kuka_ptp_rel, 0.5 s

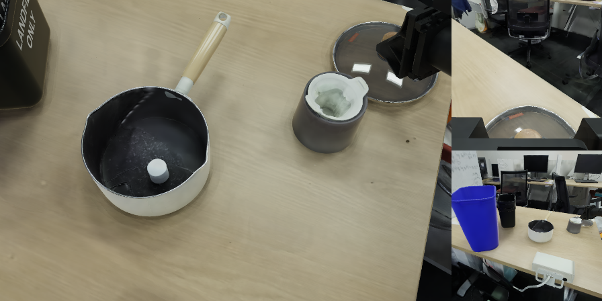R joints -35 148 106 21 -22 -7, 582 -331 48, 92 -19 -34, -21 -98 -2, 34. Camera 403 153 559, 35 -29 -89, -63 -77 1

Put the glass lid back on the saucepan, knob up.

PTP_REL {A1 0.31, A2 -1.51, A3 5.95, A4 -11.88, A5 0.46, A6 -0.21}
GRIP(28.5)
